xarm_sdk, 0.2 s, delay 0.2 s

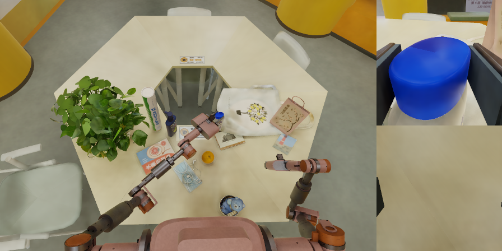R 375 -414 175, 29 1 -96, -4 -100 -2, 78. L 674 -148 196, 64 -76 -14, -76 -65 0, 39. Camera 66 59 1258, 46 -2 -89, -3 -100 1
right.set_servo_cartesian([375.4, -413.8, 174.7, -178.5, -17.0, -2.7])
right.set_gripper_position(850)
left.set_servo_cartesian([674.2, -147.8, 196.4, -178.7, -81.7, -51.0])
left.set_gripper_position(430)

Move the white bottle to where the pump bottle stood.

right.set_servo_cartesian([383.6, -395.2, 177.9, -177.9, -19.0, -1.4])
left.set_servo_cartesian([673.9, -147.1, 211.2, -178.9, -81.7, -50.8])
left.set_gripper_position(4)
